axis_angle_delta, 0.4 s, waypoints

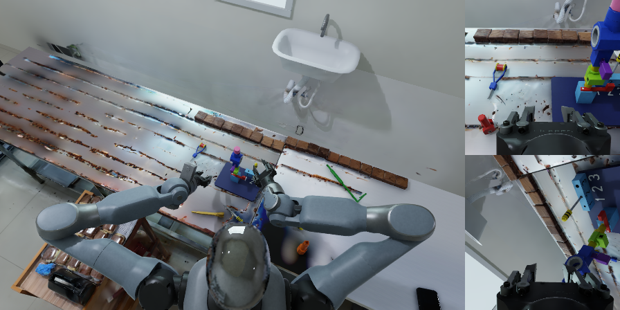R 505 -69 254, 87 23 -43, -46 68 -57, 41. L 506 152 131, 66 -26 -71, -36 -93 0, 43. Camera -125 12 1229, 56 2 -83, 7 -100 2

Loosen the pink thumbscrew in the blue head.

right position: 0.7 0.6 2.5; rotation: 0.56 0.42 -0.72 16.9; gripper: 4.2
left position: 0.0 0.0 0.0; gripper: 4.4
